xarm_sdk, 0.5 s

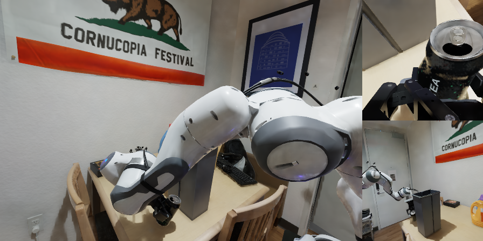R 580 75 89, -25 -62 -74, -82 54 -18, 68. Camera 194 502 569, 62 -76 -17, -76 -64 7
arm.set_servo_cartesian([579.8, 75.0, 89.1, -166.7, -40.1, -131.9])
arm.set_gripper_position(663)

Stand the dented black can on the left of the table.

arm.set_servo_cartesian([580.2, 54.9, 75.6, -172.7, -62.1, -117.3])
arm.set_gripper_position(286)
